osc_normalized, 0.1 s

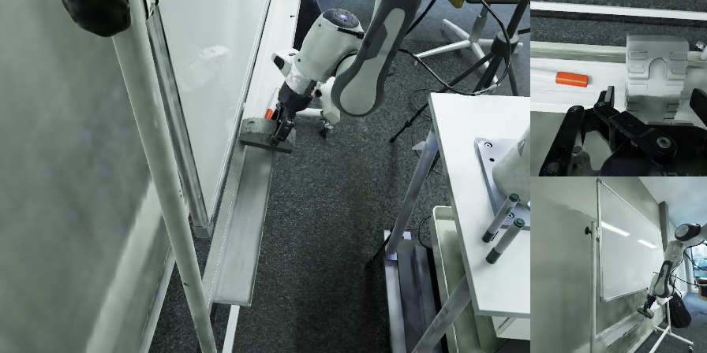R 566 -123 59, 38 0 -93, -1 100 0, 88. Camera 513 692 846, 6 -65 -76, -100 -9 0

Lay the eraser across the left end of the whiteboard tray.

[0.000, 0.000, 0.000, 0.000, 0.000, 0.000, -1.00]
